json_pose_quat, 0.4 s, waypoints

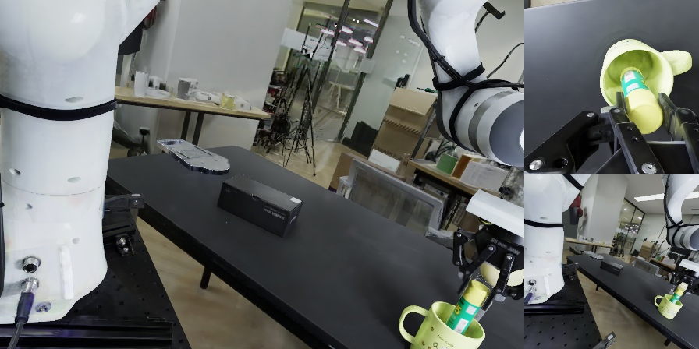R 579 -291 150, 0 0 -100, -21 98 0, 32. Camera -47 -442 430, 59 73 -34, 81 -52 27
{"arm": {"position": [0.579, -0.291, 0.150], "rotation": [0.000, -0.107, 0.994, 0.001], "gripper": 0.032}}

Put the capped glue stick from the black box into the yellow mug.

{"arm": {"position": [0.576, -0.289, 0.122], "rotation": [0.001, -0.110, 0.994, 0.001], "gripper": 0.000}}
